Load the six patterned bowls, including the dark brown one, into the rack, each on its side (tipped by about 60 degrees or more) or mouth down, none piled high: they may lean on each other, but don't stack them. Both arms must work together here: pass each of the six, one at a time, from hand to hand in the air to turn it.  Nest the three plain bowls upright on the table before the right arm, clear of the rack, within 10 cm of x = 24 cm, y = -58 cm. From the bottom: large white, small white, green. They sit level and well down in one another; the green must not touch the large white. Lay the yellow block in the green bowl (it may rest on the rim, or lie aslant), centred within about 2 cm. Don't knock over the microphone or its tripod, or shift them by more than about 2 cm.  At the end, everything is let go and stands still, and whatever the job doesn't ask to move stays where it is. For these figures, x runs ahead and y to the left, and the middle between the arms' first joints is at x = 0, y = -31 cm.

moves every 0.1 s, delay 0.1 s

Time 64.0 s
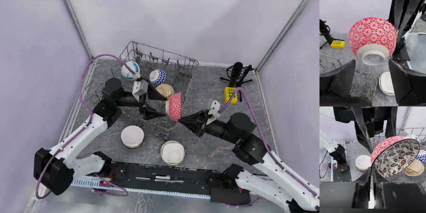C560 R519651324408503540540501592004 L508652338600498494494497400070

L500496500
L500498500
hold
hold
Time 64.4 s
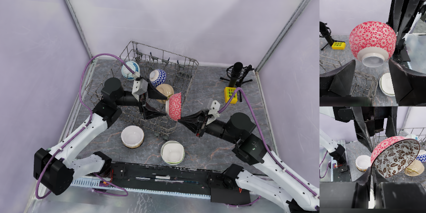C560 R519651324408503540540501592004 L509651338600497494494498400070

hold
L500501500500500500460
L501501500500500500460
L501501500500500500460
L501501501501500500460
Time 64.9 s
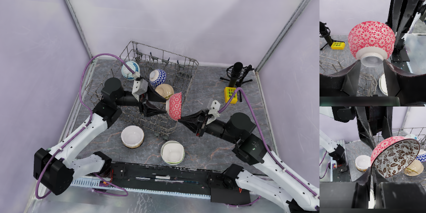C560 R519651325409503541541501591004 L509651338600497493493498400048

L501501501501500500460
L501501501501500500460
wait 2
R500500500500499500523
R499500500500499500523
